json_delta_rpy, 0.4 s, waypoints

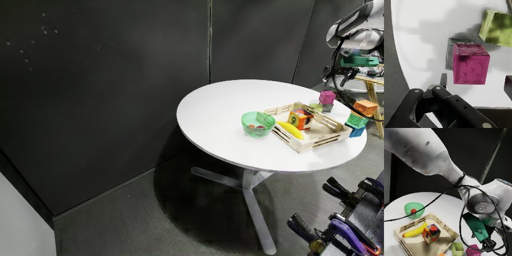R 541 -598 153, 11 -11 -99, 72 69 1, 76. Camera 198 525 542, 69 -46 -56, -57 -82 -4

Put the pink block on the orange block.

{"arm": {"position": {"x": 7.7, "y": -7.0, "z": -62.5}, "rotation": {"roll": 0.0, "pitch": 0.2, "yaw": 0.2}}}
